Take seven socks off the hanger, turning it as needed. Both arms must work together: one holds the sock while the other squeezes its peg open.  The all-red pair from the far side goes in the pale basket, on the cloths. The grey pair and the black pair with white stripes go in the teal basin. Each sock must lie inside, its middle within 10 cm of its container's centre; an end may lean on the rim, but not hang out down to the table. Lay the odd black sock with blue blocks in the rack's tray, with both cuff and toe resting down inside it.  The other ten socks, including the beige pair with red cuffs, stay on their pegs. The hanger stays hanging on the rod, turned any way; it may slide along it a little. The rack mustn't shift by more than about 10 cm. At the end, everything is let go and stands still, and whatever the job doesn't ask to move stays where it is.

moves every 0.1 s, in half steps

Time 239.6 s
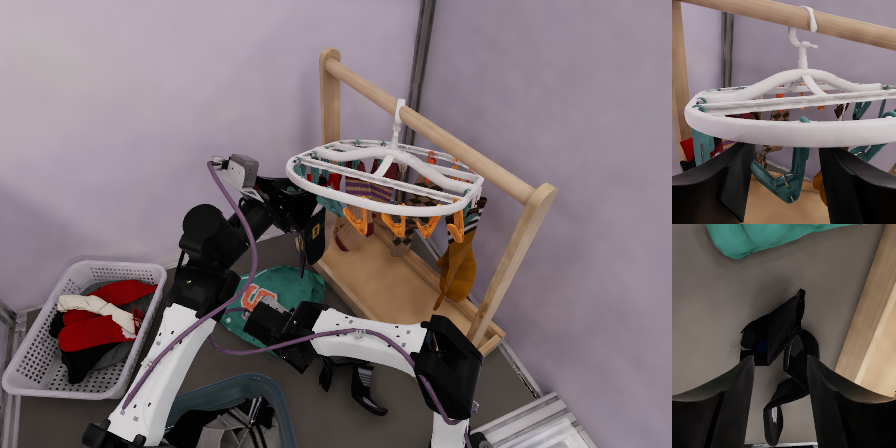C548 R480724357495587550563464569040 L486628388565471570567479429050

R535540510497534477500
R552548511500522480500
R551550519501516483500
R547548513500512485500
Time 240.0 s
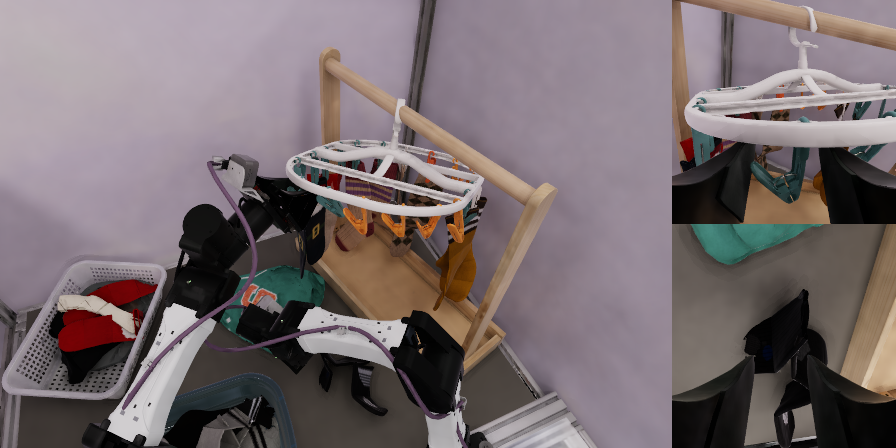C548 R480728358502587549566462565040 L486628388565471570567479429050

R542550518500510485500
R536546517501508487500
R535544519501506487500
R536540513499506487500
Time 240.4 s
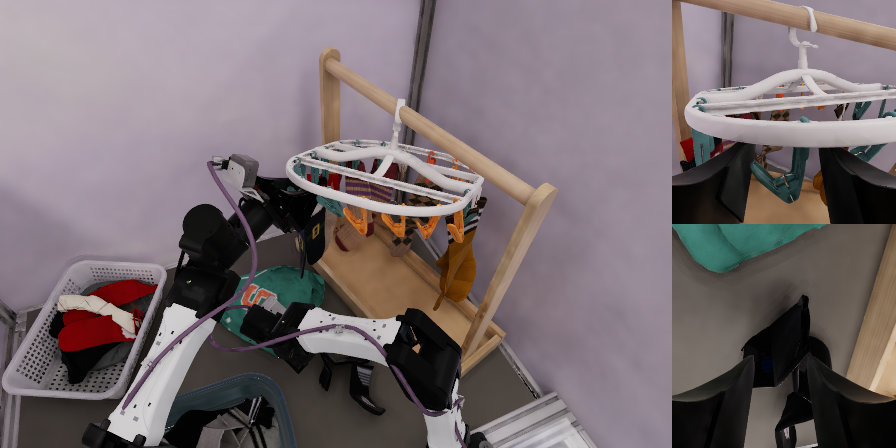C548 R481733360503587549568462563040 L486628388565471570567479429050

R538536512499504487500
R537534511499502487500
R539536510497502486500
R537536509497502486500
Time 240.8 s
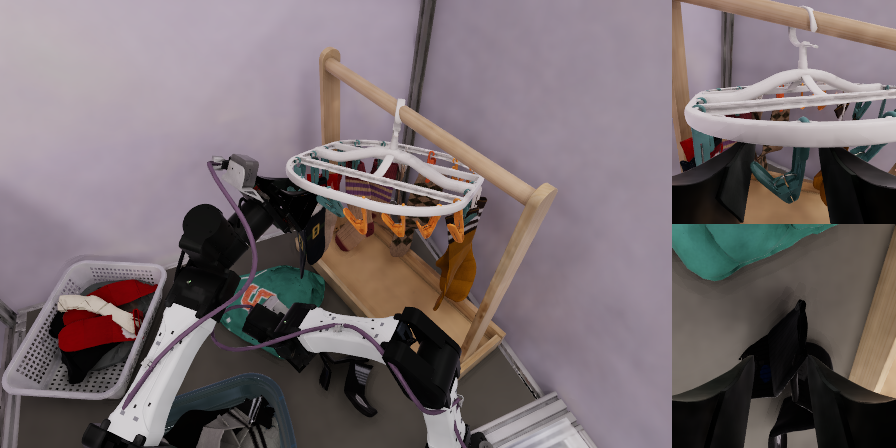C548 R481735362503587550568462562040 L486628388565471570567479429050

R537538509497502486500
R537536505497502486500
R538532503497502486460
R537526500497502486460
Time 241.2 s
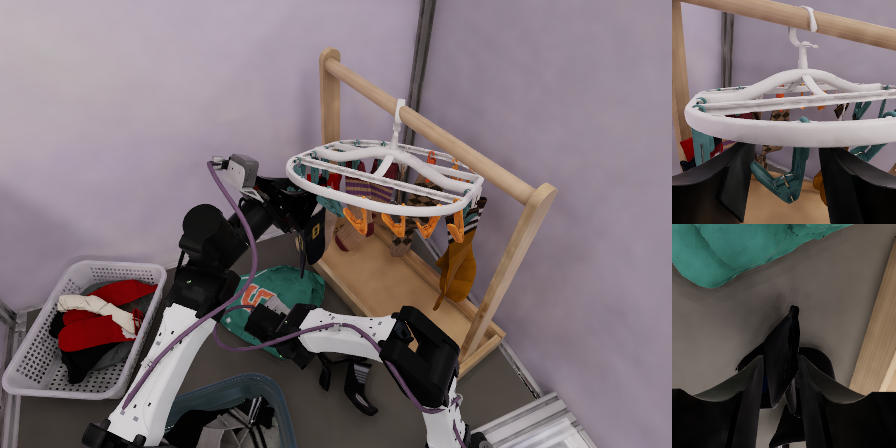C548 R481737363503587550569462562017 L486628388565471570567479429050

R537522500497502486475
R539522499496502483492
R539522499496504483492
R538520497496504483492
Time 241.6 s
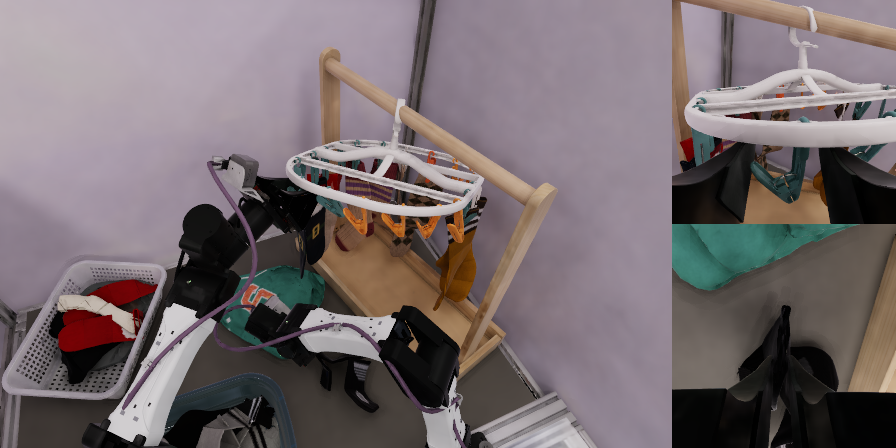C548 R482737364503586550568461562009 L486628388565471570567479429050

R536520496495504485492
R531520493495502487492
R527520492495502487492
R527520492494502489492
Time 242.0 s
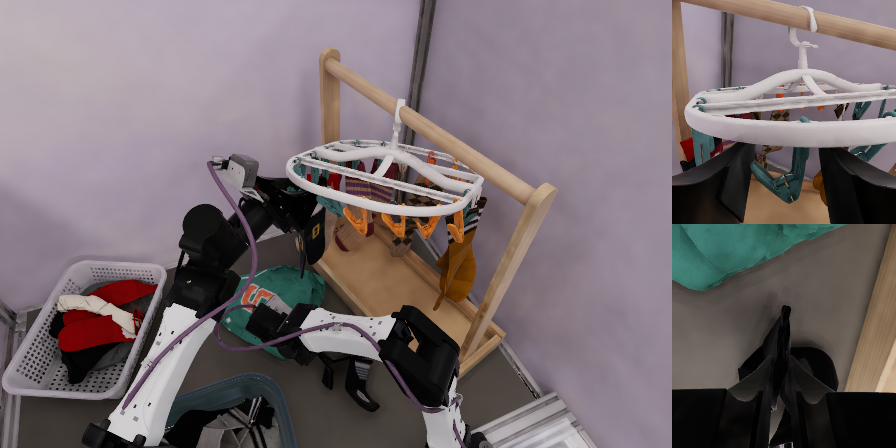C548 R482737364504586551568460561009 L486628388565471570567479429050

R525518491494502489492
R525518491494502489492
R524518490493502491492
R524518490493502491492
R524518490493502491492
R522518490493502491492
R522518490493502491492
R522518490493502491492
R522518490493502491492
R522518490493502491492
R522518490493502491492
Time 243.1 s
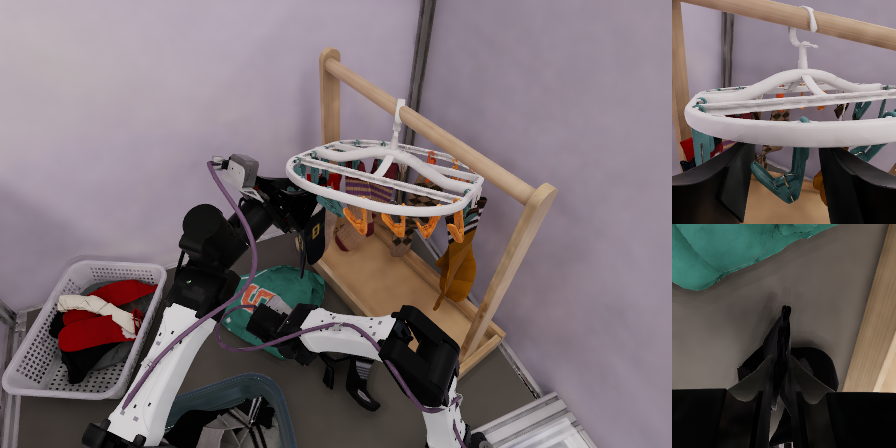C548 R483737364505585552568459561009 L486628388565471570567479429050

R522518490493502491492
R522518490493502491492
R522518490493502491492
R520518489493502491532
R520518489490502492532
R520516489492502492527
R502498494
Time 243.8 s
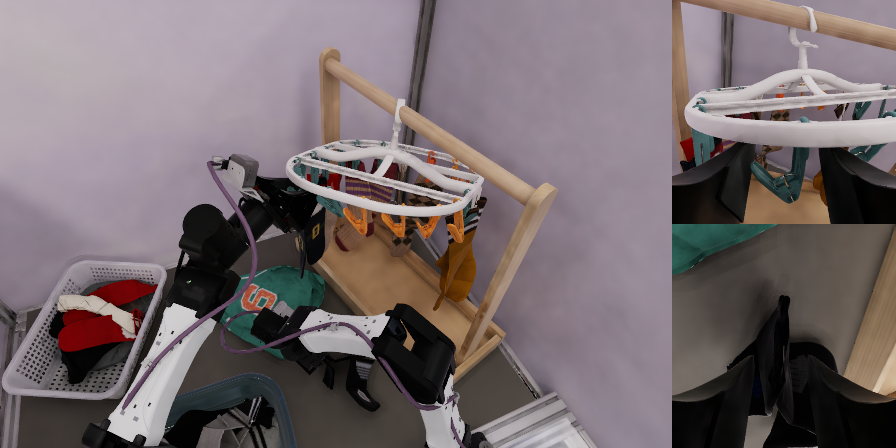C548 R488742363512587548566456562040 L486628388565471570567479429050

R488484497501498507500
R485482500501498507500
R484482502501500507500
R486482503503500508500
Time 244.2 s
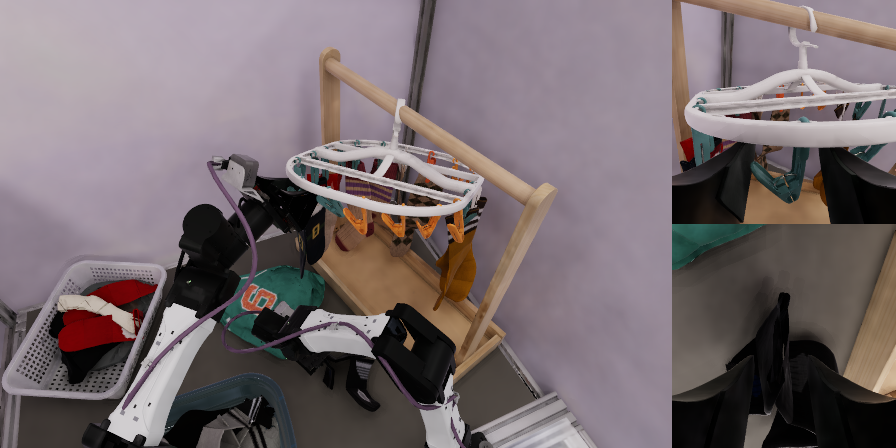C548 R488742363513587547566457562040 L486628388565471570567479429050

R486482503503500508500
R485484505503500508500
R485484505503500508500
R490488504504500506500
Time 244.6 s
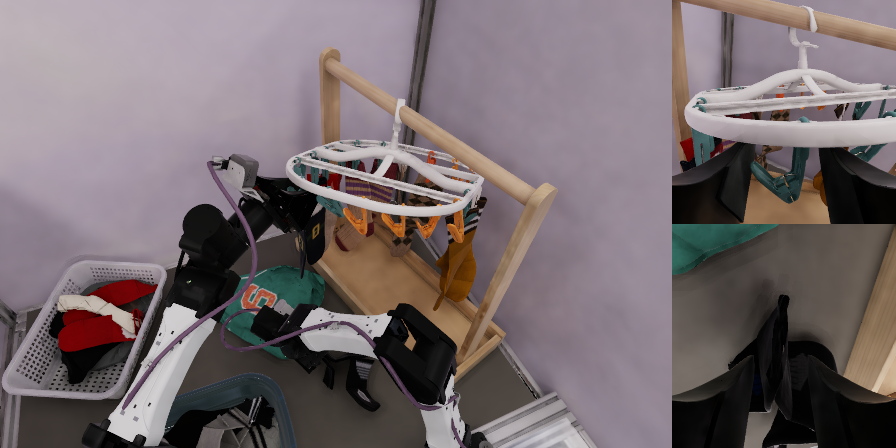C548 R487740364511587548566458562040 L486628388565471570567479429050

R493494501
hold
hold
hold
hold
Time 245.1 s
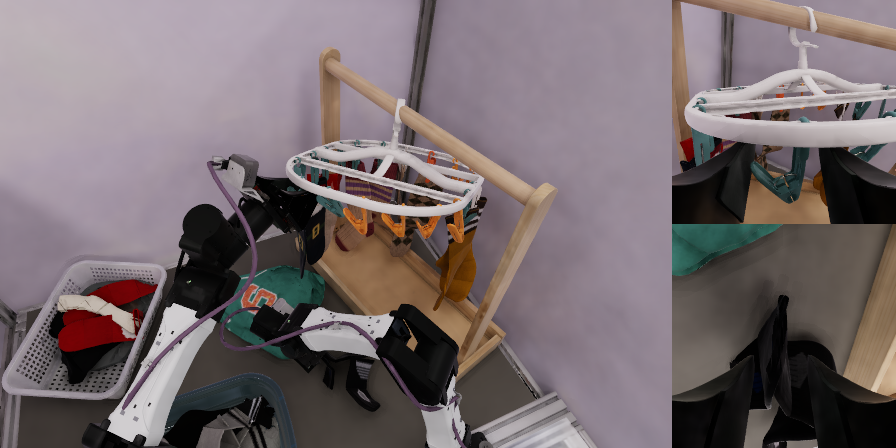C548 R487740363510587548567458562040 L486628388565471570567479429050

hold
hold
hold
hold
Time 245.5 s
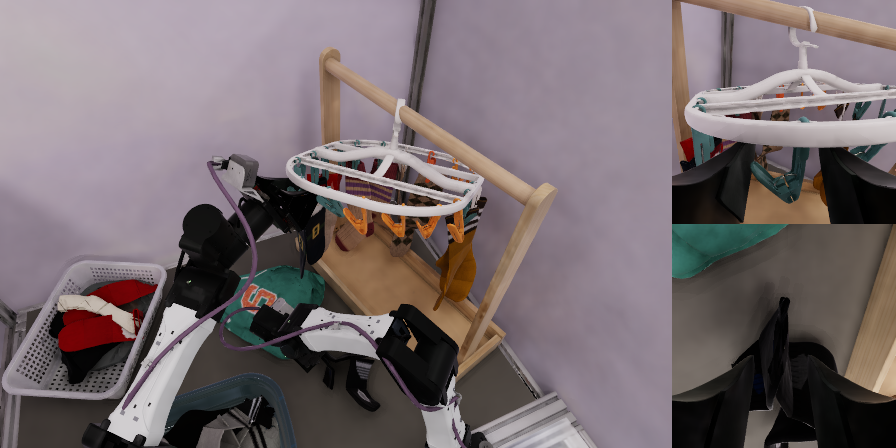C548 R486740364509587549567459561040 L486628388565471570567479429050

R504502500
R506510500
R507516499
R509520499
R514524497
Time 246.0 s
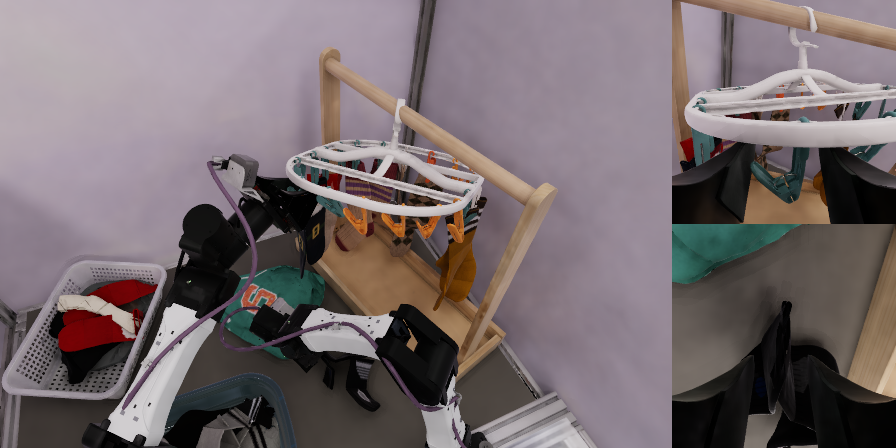C548 R485740364508587549568459561040 L486628388565471570567479429050

R516528498
R516528498
R513524499
R513518499
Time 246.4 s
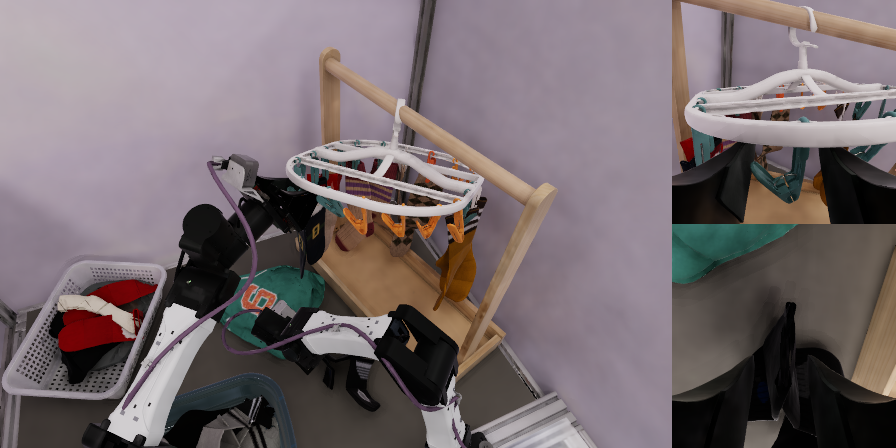C548 R486742364507587549568459561040 L486628388565471570567479429050

R513516499498500495500
R516514498498500495500
R516514498497500492500
R516514498497500492500
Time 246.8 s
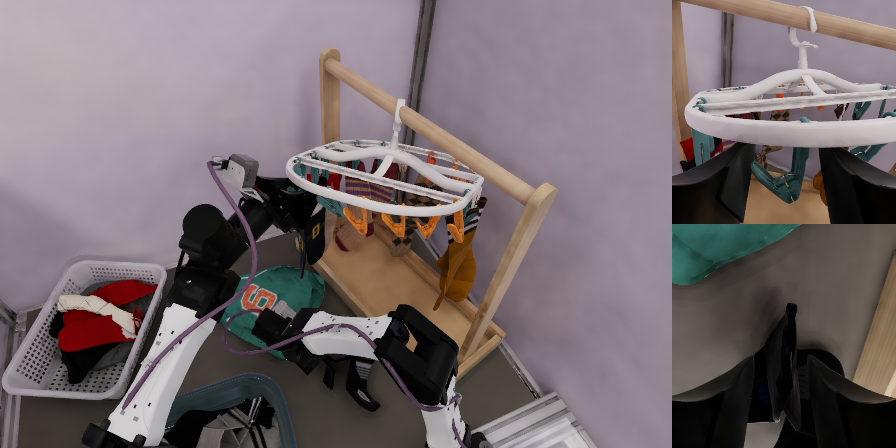C548 R486743364507587550568459561040 L486628388565471570567479429050

R515512500496500494500
R513512499498500495500
R513510499498500495500
R506506500
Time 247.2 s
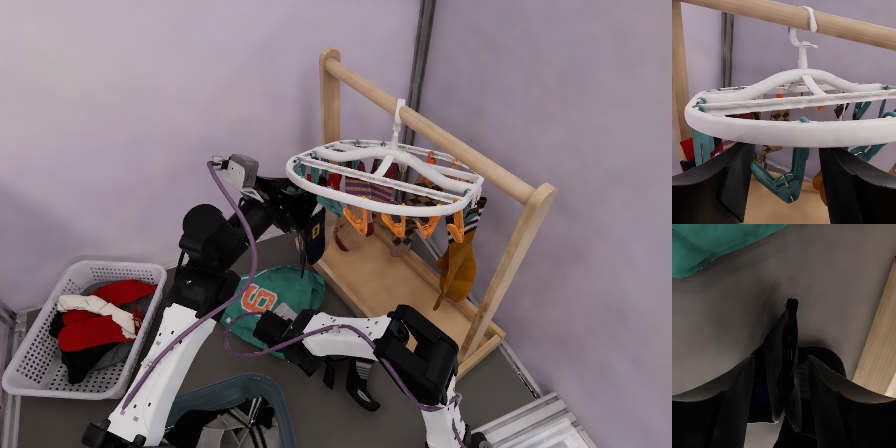C548 R487744363509587549567459561040 L486628388565471570567479429050

hold
hold
R500502500499498497460
R500502500499498497460
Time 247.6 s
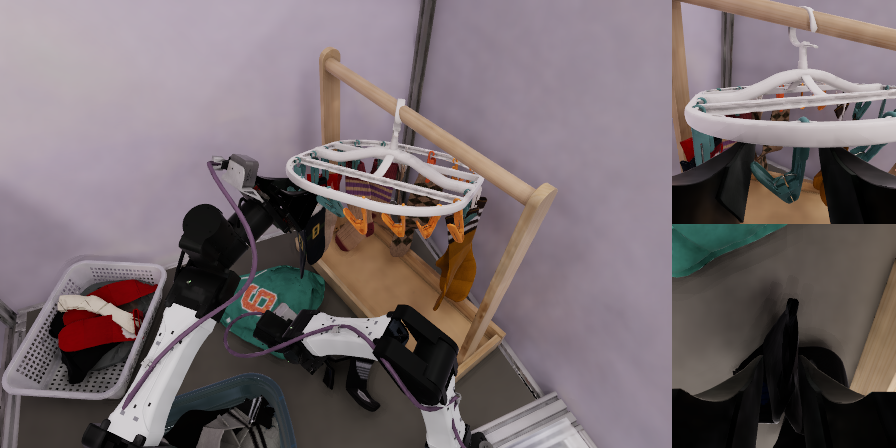C548 R487744363509587549567459562021 L486628388565471570567479429050

R499500502501498498475
R500500500500500500484
R500500500500500500484
R500500500500500500484
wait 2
R501478498
R503458499
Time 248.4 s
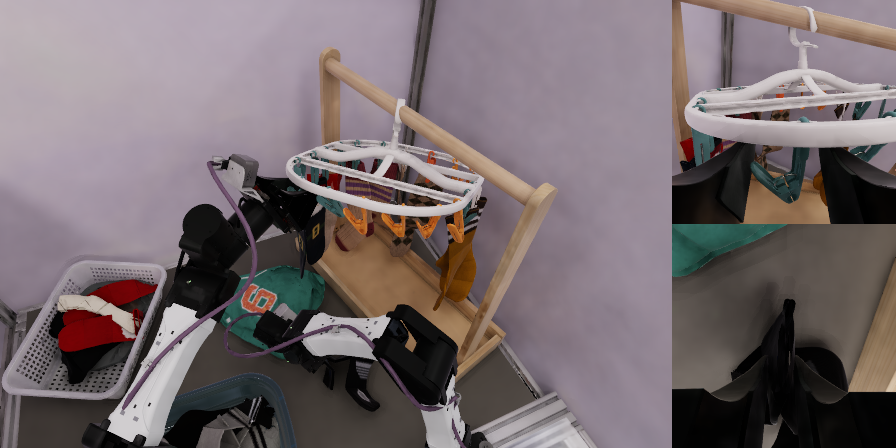C548 R488744363510587548566458562017 L486628388565471570567479429050

R503438497
R503420499
R503408497
R506400496502500505490
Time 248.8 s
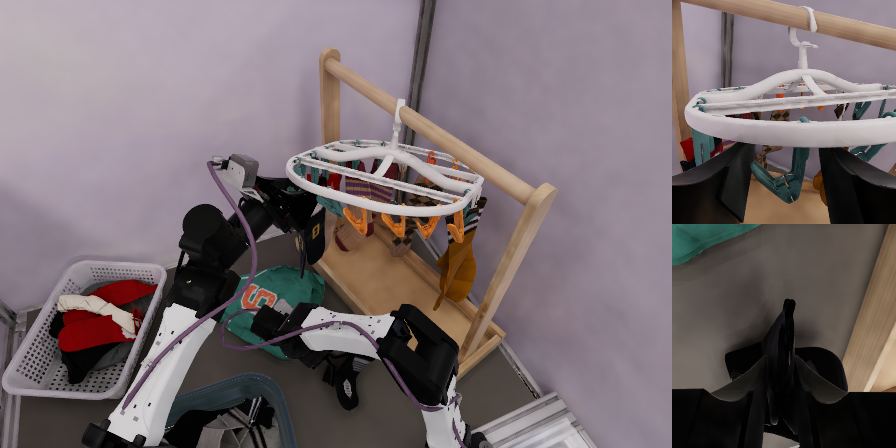C548 R488738363512587547565457563017 L486628388565471570567479429050

R509396495504502506490
R510396496504502506490
R514398493502502505490
R515400491
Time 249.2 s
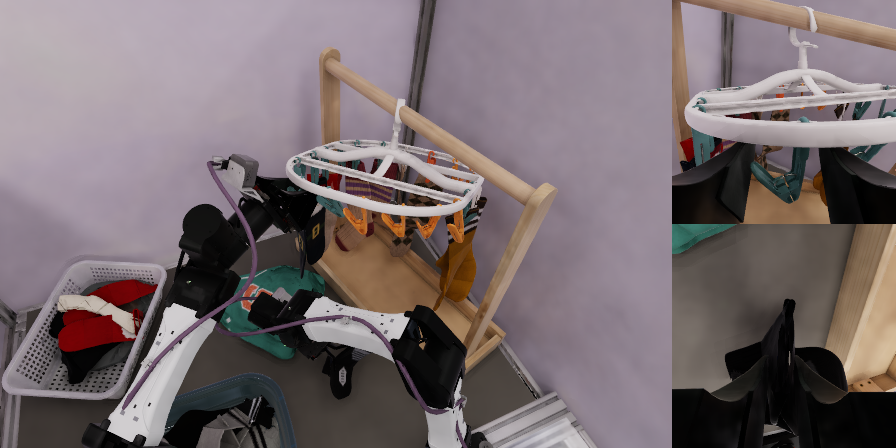C548 R488727363511587548566458562017 L486628388565471570567479429050

R513420490
R513442490
R511460489
R508468492502502505490
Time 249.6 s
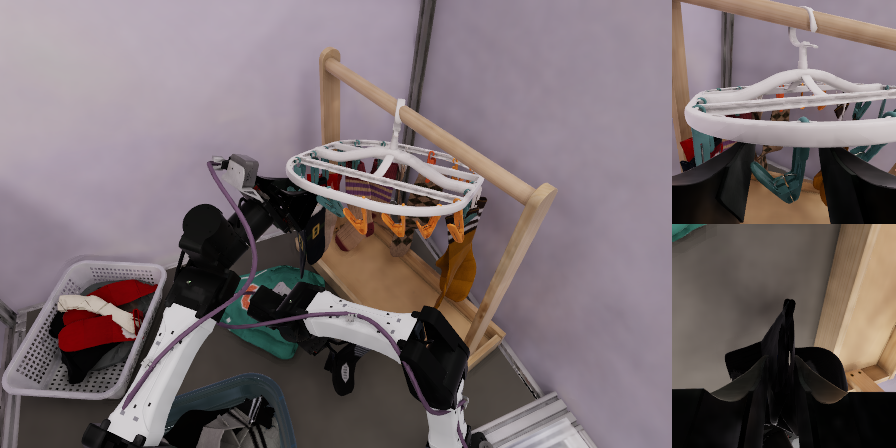C548 R490722362513587547565457563017 L486628388565471570567479429050

R502468494503502508490
R500468496505502509490
R496470498504502510490
R496476498505502509490
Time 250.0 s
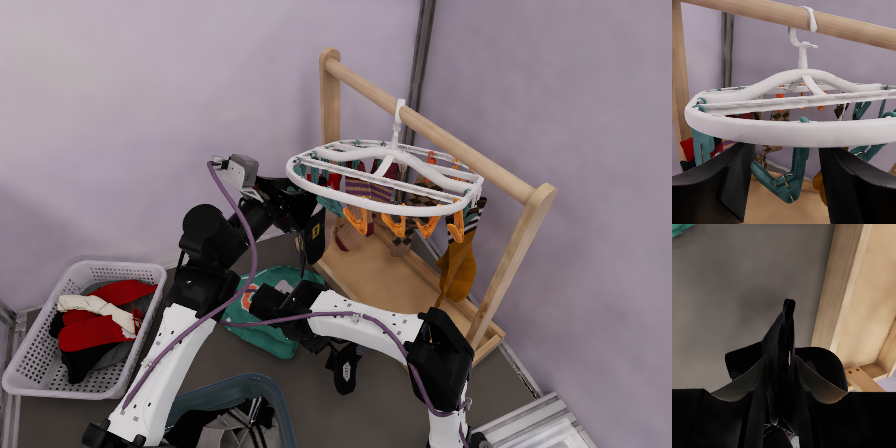C548 R490719362511587548566458562017 L486628388565471570567479429050

R494488498502500505490
hold
R496506498
R496506498
R498506499
R498506499
R497506501
R497506501
R499506502
R500506500
R497506501
R509490499508500512490
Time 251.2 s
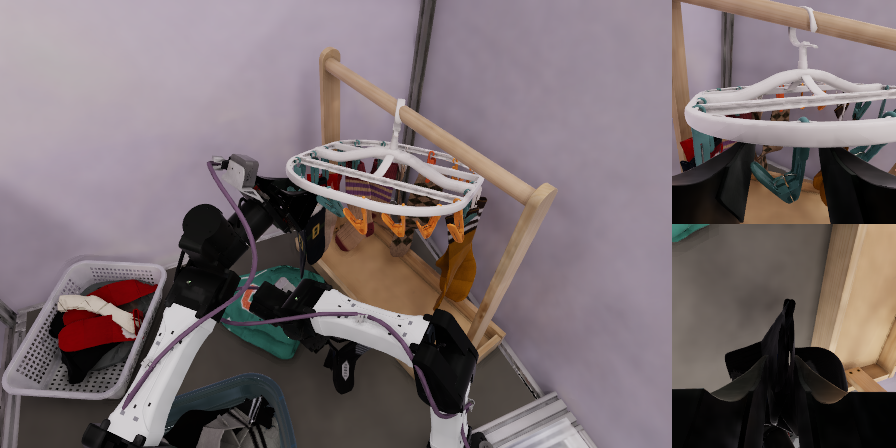C548 R490717362509587549567459562017 L486628388565471570567479429050

R520476500518500525490
R530462500527500539490
R535442504534500549490
R528432512539500553490
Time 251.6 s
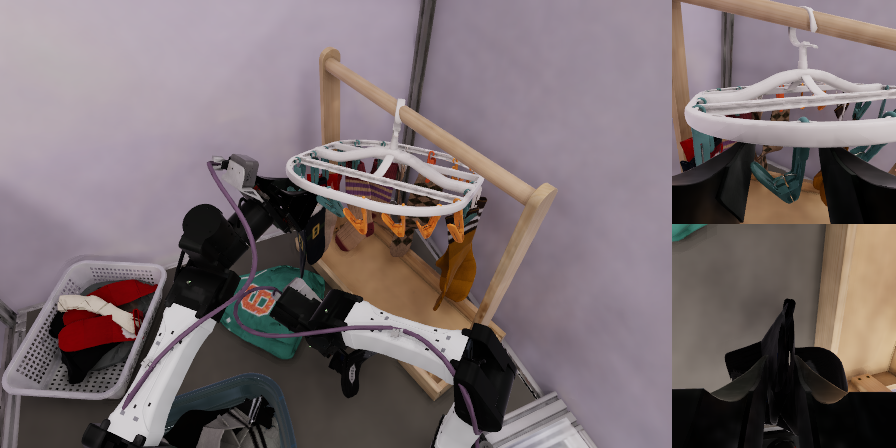C548 R495713359495582556573465558017 L486628388565471570567479429050

R523436518539500551490
R524446521537500546490
R524450521537500546490
R526446522539500547490
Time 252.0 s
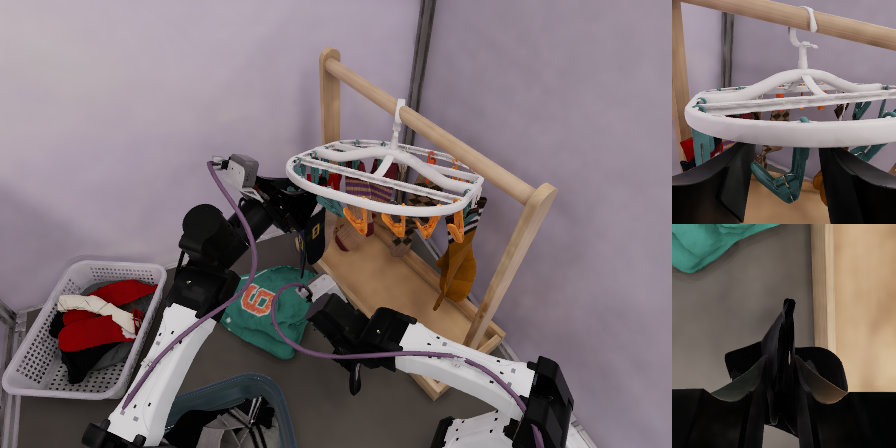C548 R500705359477569568580474554017 L486628388565471570567479429050

R526442522539500547490
R524438521540500549490
R522438520538500549490
R521440517538498549490
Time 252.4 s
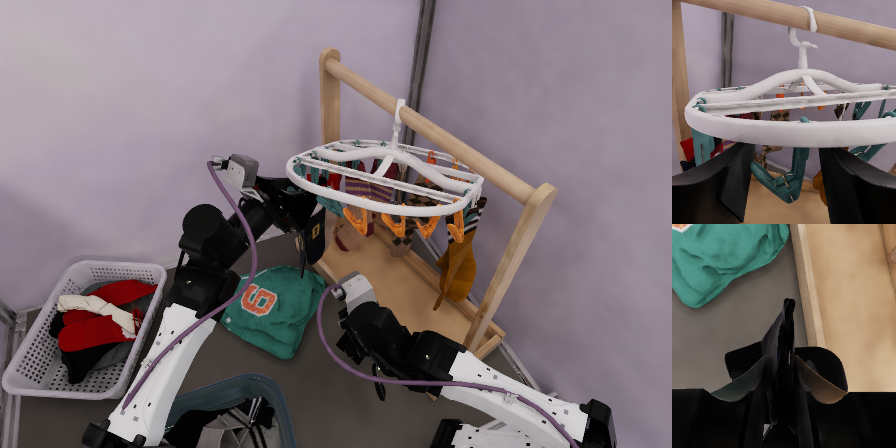C548 R506698360464550579586484549017 L486628388565471570567479429050

R518440514538496549490
R517438511538494549490
R515436511538494549490
R502448510530494537490
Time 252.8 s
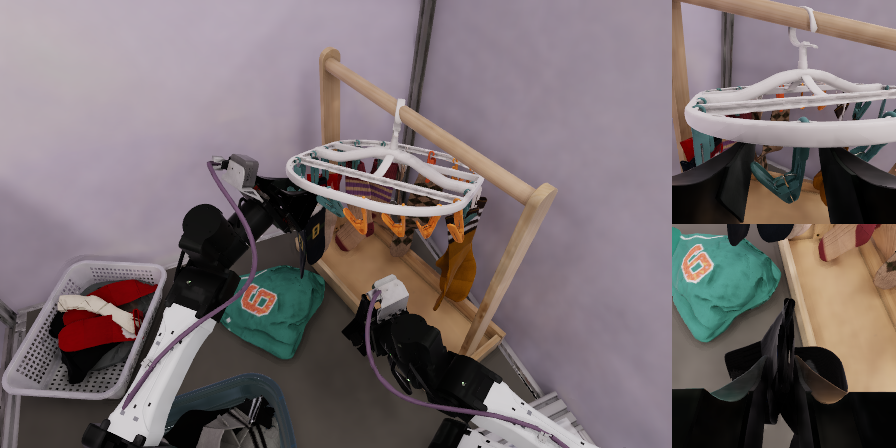C548 R512691360457528586589497545017 L486628388565471570567479429050

R492464510521492522490
R482476508512492512490
R484490508509492504490
R485496505507494503490
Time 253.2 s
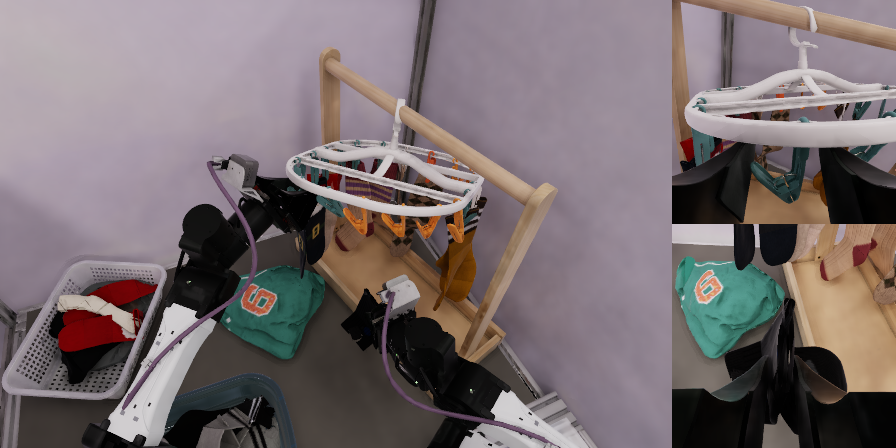C548 R512687360454520587588501547017 L486628388565471570567479429050

R489494506507494503490
R491494505506496502490
R494492504506498502490
R497492503
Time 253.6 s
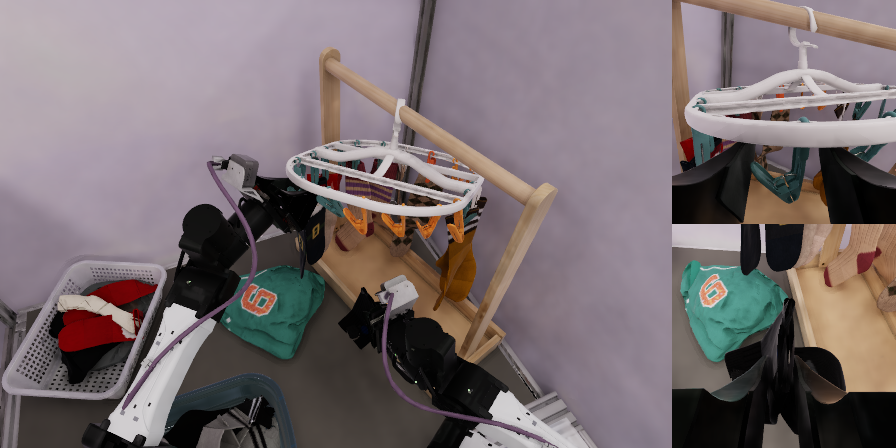C548 R511687361452518586587500549017 L486628388565471570567479429050

hold
hold
R502504501
R502504501
R502504501
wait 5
R519502527500510500490
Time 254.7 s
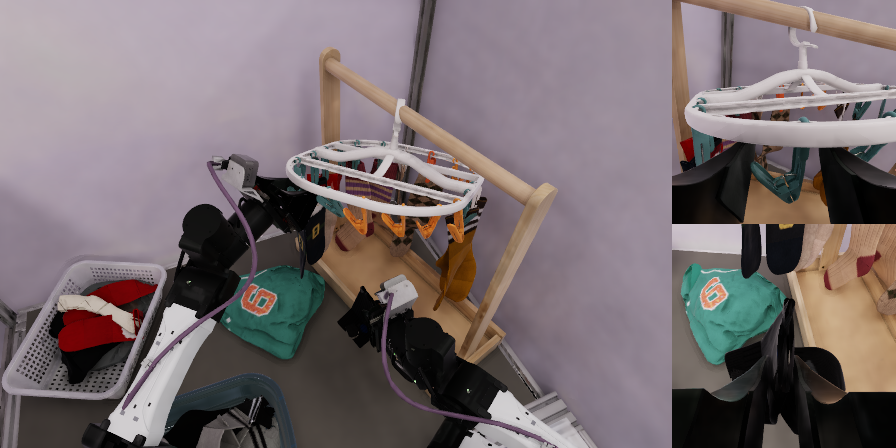C548 R511687361452517586588500548017 L486628388565471570567479429050

R534504553504518502490
R545502575506524502490
R528498557507514505490
R518490555509510504490
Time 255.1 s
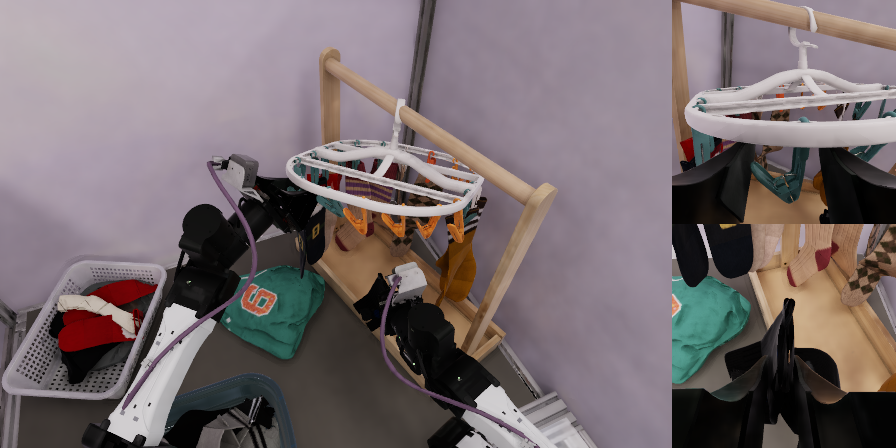C548 R519690372467519593594499533017 L486628388565471570567479429050

R520484560511512505490
R529484571512518503490
R538486581512522503490
R536484580513522501490
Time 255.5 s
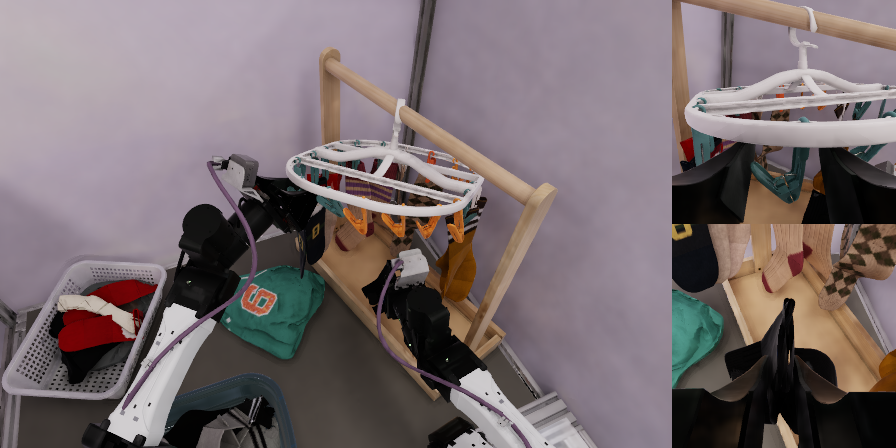C548 R525692383479519596597497522017 L486628388565471570567479429050

R534480575514520502490
R533476577515522500490
R536470580516524498490
R536464576516524498490
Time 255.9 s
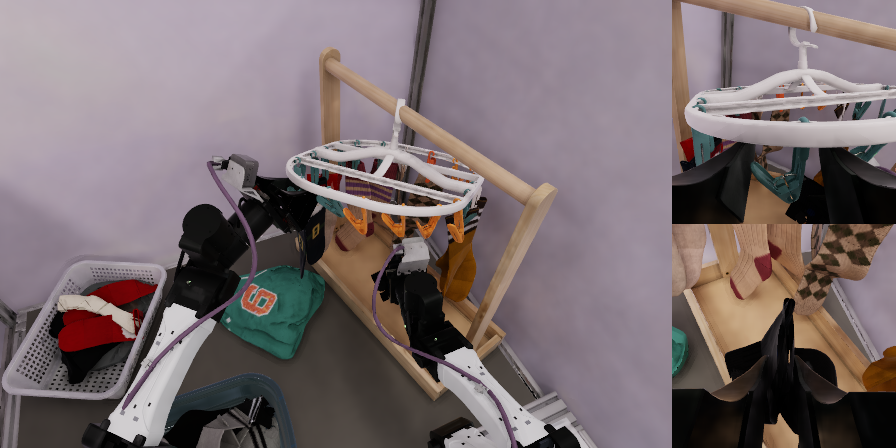C548 R530697394491521597599494511017 L486628388565471570567479429050

R535476571515524491490
R531486567513522484490
R522484550512516486490
R514504538507512479490
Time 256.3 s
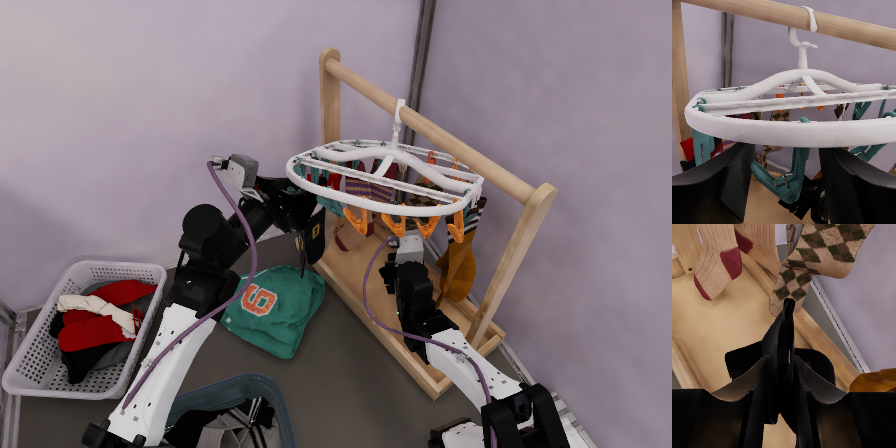C548 R534703402501523597599485502017 L486628388565471570567479429050

R510514528504508476490
R506512522503506477490
R502536522493504471490
R494548519487500464490
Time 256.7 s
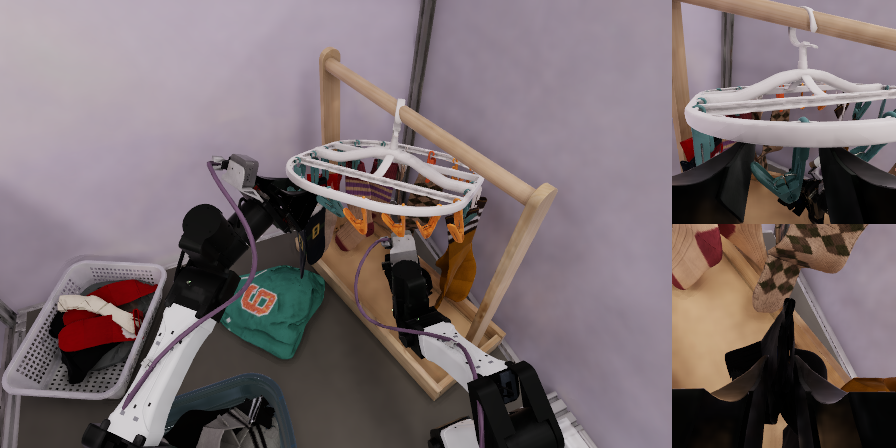C548 R536710405508526596596473500017 L486628388565471570567479429050

R484552524480496459490
R478546526477492456490
R476528531477492456490
R475522533475492455490
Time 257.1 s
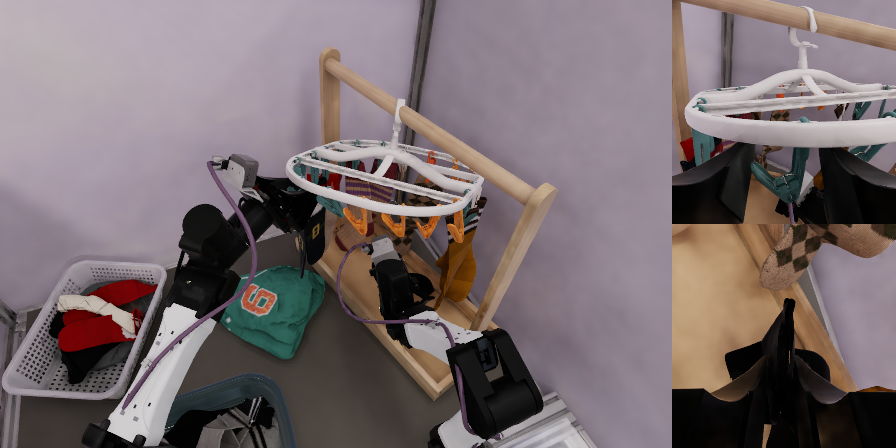C548 R533721408511537592588454508017 L486628388565471570567479429050

R477528529472492453490
R479538524467492454490
R483544521465492453490
R483544521464492450490
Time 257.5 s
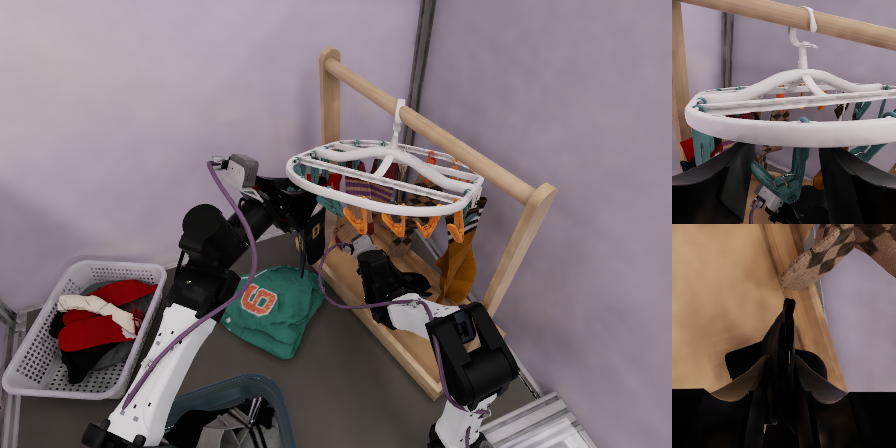C548 R530728413516548586576439520017 L486628388565471570567479429050

R482544518464492450490
R482544518464492450490
R483544515465490455490
R486540512468490458490
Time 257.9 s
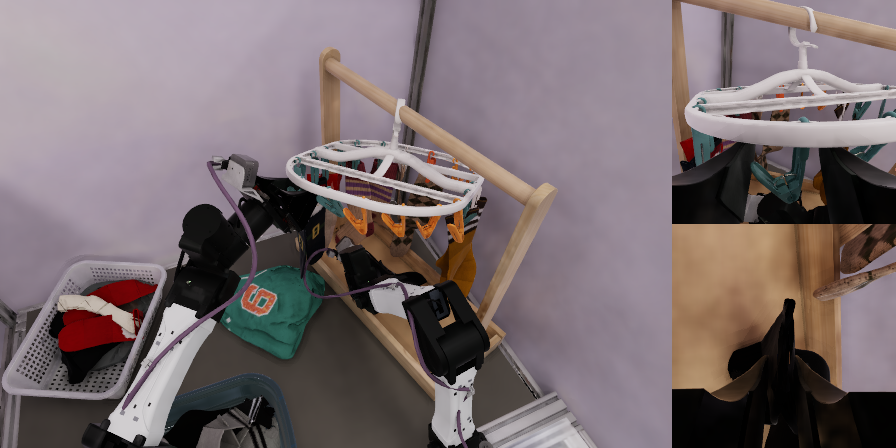C548 R527737417523558578561429535017 L486628388565471570567479429050

R489534506471490466490
R493516501480492474490
R491520496482492482490
R489524495480492485490
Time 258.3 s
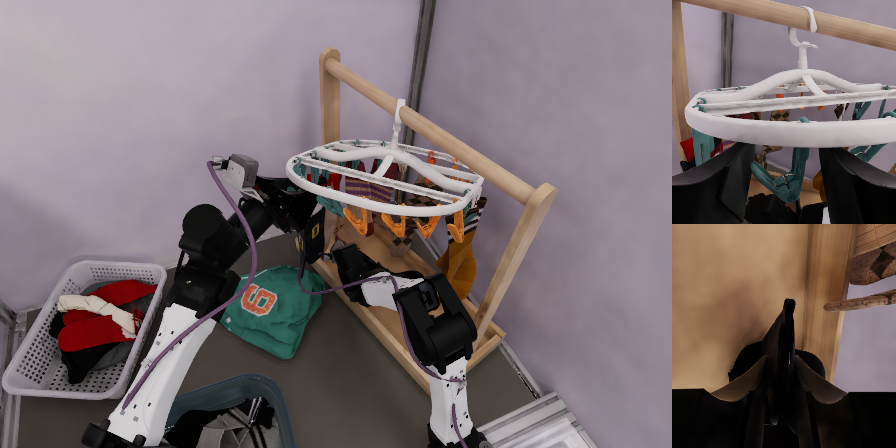C548 R526739419527561575551425542017 L486628388565471570567479429050

R486528496480492485490
R486532496479492487490
R483534493480492490490
R482536492480492492490
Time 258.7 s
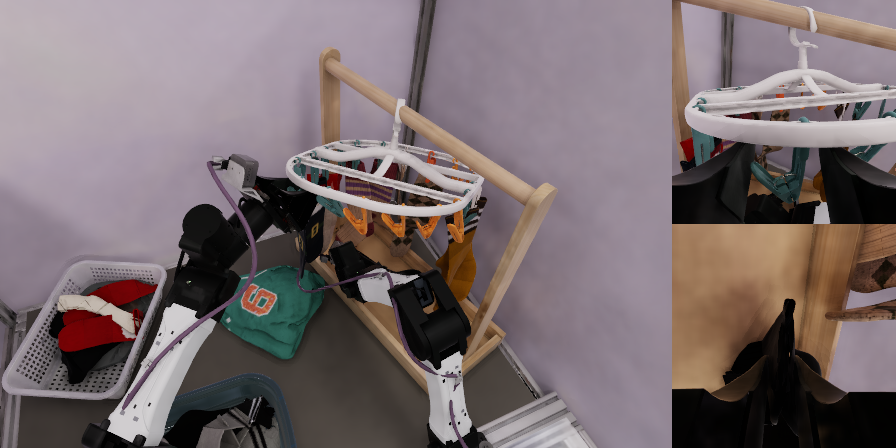C548 R527740421531562573545424546017 L486628388565471570567479429050

R478540491477492493490
R479536489480492496490
R481526488484492498490
R483514489487494499490
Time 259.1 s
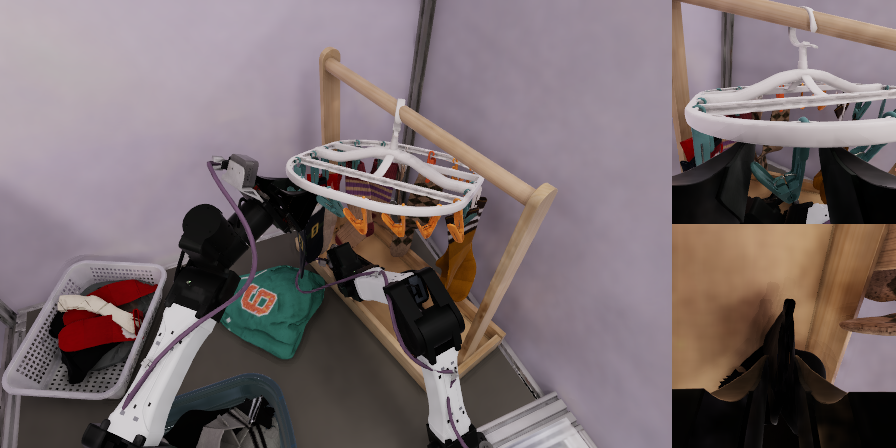C548 R526744421532564570542424550017 L486628388565471570567479429050

R483512489489494500490
R483512489488494502490
R483512489489494500490
R485512489491496501490
